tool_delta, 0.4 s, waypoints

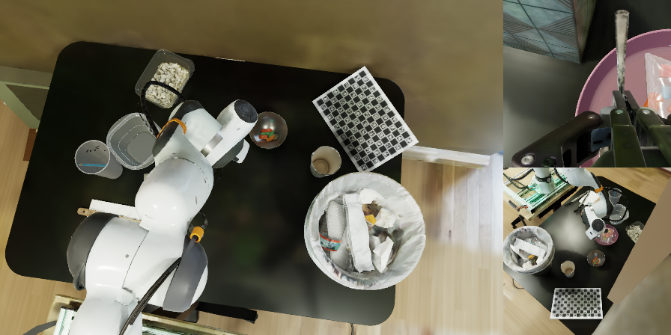R -176 1157 278, -47 87 -16, -33 0 95, 5. Camera 1188, 0 98 22, 100 0 0

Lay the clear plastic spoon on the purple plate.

R499505498500500500495
